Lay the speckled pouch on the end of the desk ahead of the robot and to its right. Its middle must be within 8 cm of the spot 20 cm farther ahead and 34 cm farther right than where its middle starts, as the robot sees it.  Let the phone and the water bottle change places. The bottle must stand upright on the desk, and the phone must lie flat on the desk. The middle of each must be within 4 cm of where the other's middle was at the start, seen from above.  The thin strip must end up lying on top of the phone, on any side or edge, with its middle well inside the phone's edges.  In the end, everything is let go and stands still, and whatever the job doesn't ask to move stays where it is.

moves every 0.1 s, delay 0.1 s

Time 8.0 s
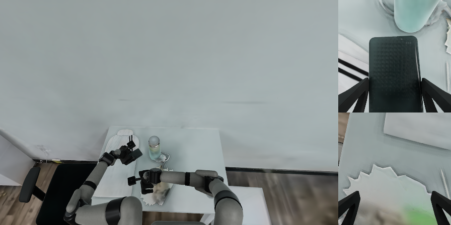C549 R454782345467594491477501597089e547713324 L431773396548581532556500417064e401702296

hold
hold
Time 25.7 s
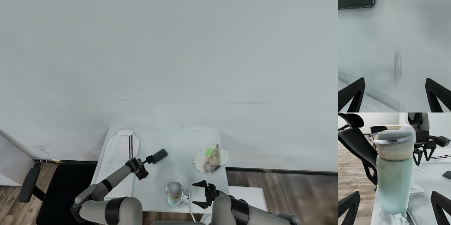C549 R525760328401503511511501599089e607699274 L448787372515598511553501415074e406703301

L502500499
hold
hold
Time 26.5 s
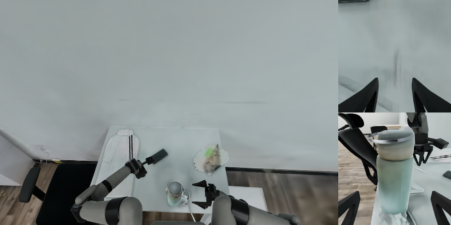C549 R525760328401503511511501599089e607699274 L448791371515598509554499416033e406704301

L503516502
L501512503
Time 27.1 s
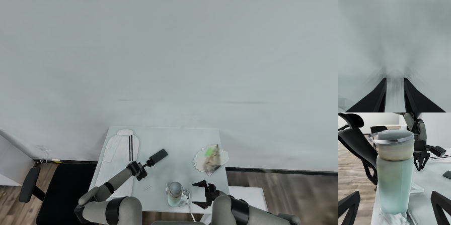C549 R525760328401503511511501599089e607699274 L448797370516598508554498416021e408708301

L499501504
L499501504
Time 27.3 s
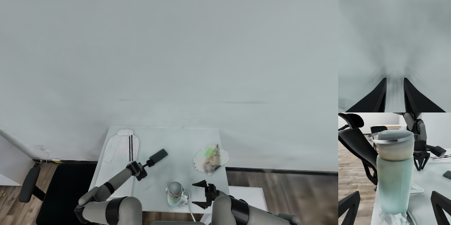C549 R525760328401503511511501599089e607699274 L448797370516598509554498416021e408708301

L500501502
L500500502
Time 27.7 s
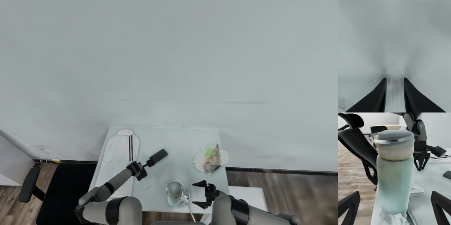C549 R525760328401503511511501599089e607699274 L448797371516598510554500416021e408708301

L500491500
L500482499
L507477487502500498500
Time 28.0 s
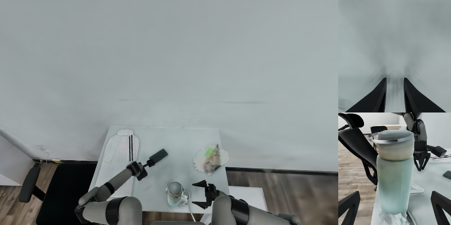C549 R525760328401503511511501599089e607699274 L450796371517598510553500415021e407707300

L507477475504499496500
L512489458504498493500
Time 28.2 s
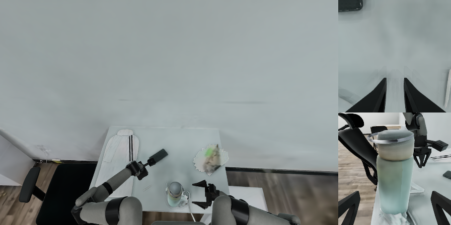C549 R525760328401503511511501599089e607699274 L452790370519597514553502415021e405705298

L515500447503498492500
L513505455501499493500
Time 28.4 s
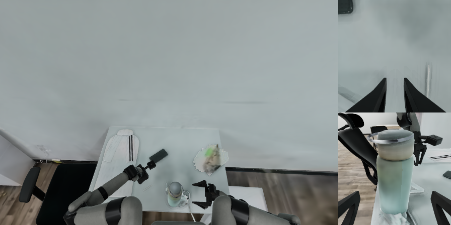C549 R525760328401503511511501599089e607699274 L455787362524595519554503416021e401702292

L507503469500499495500
L500499489
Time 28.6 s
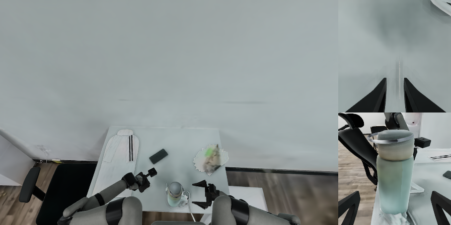C549 R525760328401503511511501599089e607699274 L457789353529594519555500416021e398700288

L500498495
hold
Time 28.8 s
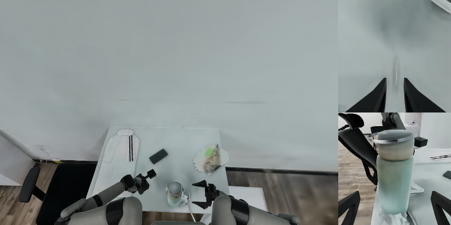C549 R525760328401503511511501599089e607699274 L457788351529594520555500417021e398699287

L502499499
hold
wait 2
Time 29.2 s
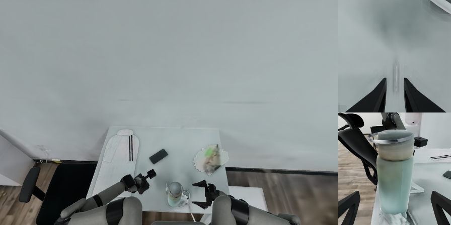C549 R525760328401503511511501599089e607699274 L457788351529594520555500417021e398699287

hold
hold
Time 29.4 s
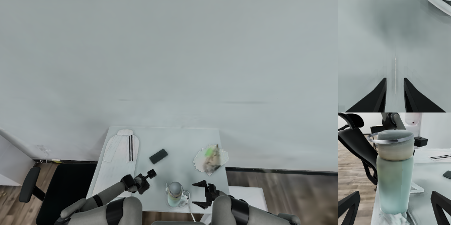C549 R525760328401503511511501599089e607699274 L457788351530593520555500417021e398699287

hold
L499508499
L499515499
L498520499
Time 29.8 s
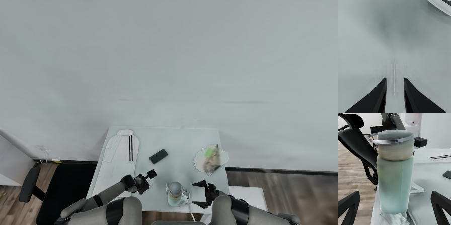C549 R525760328401503511511501599089e607699274 L457789351529594520555500417021e398699286

L500518500
L502515498
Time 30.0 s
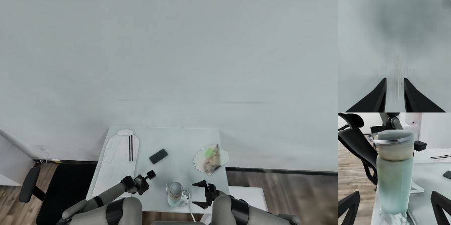C549 R525760328401503511511501599089e607699274 L456793352529594521556501417021e398702286

L502512497
L502507498e502500504
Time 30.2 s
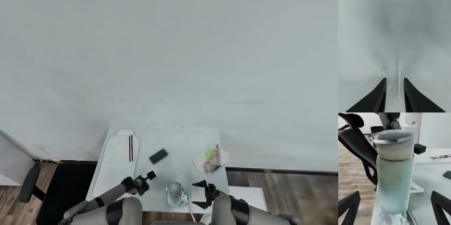C549 R525760328401503511511501599089e607699274 L456795352529594521556501417021e399703286

L501504499e501498504
L500500503
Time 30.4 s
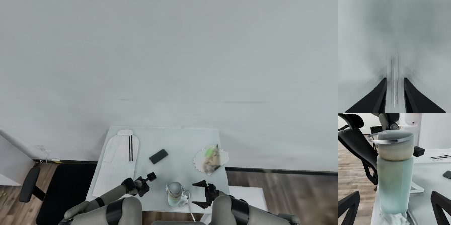C549 R525760328401503511511501599089e607699274 L457796351530593520556500417021e399704286

L500500500500500500500
L500500500
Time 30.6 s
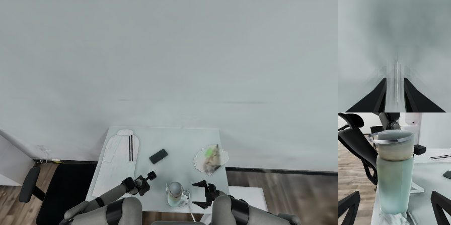C549 R525760328401503511511501599089e607699274 L457796352530593521556501417021e399704286

hold
hold
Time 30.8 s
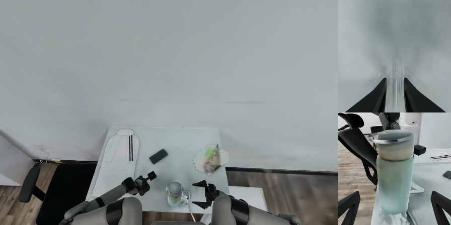C549 R525760328401503511511501599089e607699274 L457796352530593521556501417021e399704286

hold
L499501499500500500479
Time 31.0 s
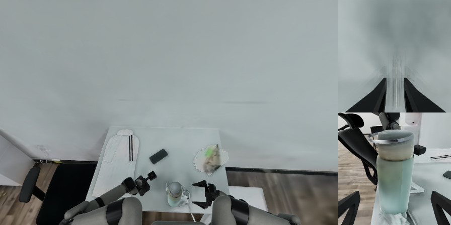C549 R525760328401503511511501599089e607699274 L457796352530593521556501417021e399704286

L499501499500500500479
L500501499500500500492
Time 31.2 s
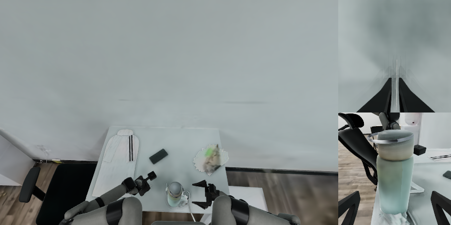C549 R525760328401503511511501599089e607699274 L457796352530593521556501417005e399704286

hold
hold
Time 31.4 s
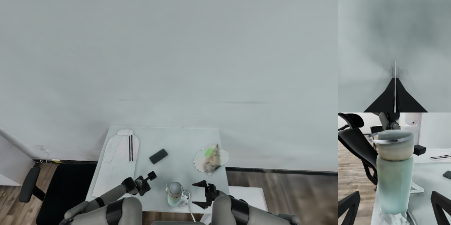C549 R525760328401503511511501599089e607699274 L457796352530593521556501417001e399704286

hold
L500491500
L500483500
L502476513
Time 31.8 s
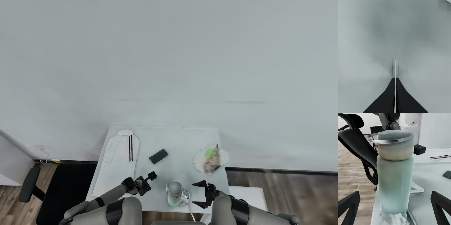C549 R525760328401503511511501599089e607699274 L458794350532593520555499417001e399703286

L501475529
L509482546
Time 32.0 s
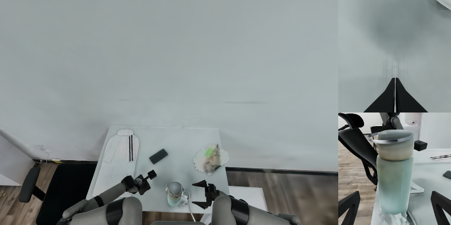C549 R525760328401503511511501599089e607699274 L457790353529593520556500417001e399702288

L517493555500501499500e522522534
L519497561e528521540
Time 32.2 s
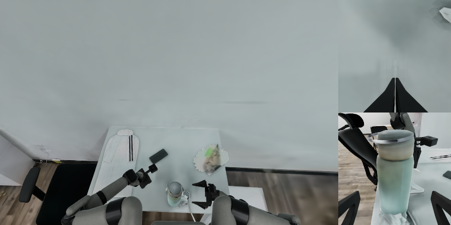C549 R525760328401503511511501599089e607699274 L459788362529593520556500417001e402705292

L521494562501501500500
L521493561
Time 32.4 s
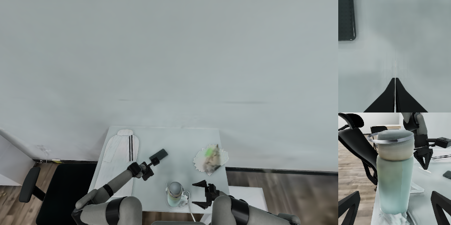C549 R525760328401503511511501599089e607699274 L462788374529594520556500417001e407709300

L521495559
L520496557500501499500
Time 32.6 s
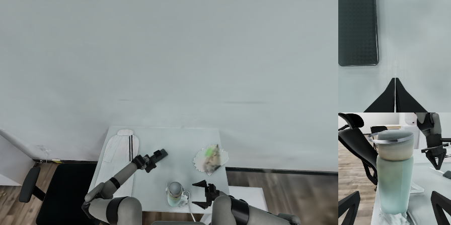C549 R525760328401503511511501599089e607699274 L465788386528594520556501417001e414711307

L522495556
L520493542
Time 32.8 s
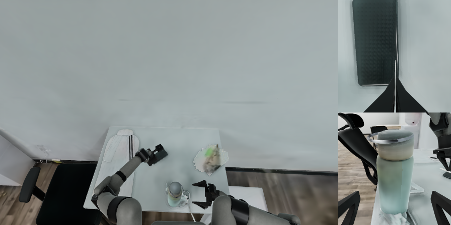C549 R525760328401503511511501599089e607699274 L467789397528594519557500418001e422711315

L517493529
L509495515
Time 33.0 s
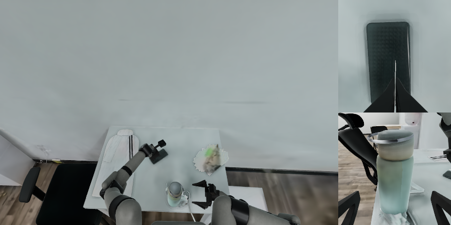C549 R525760328401503511511501599089e607699274 L472788404529594519556500417001e429711320

L502496506
L501497502
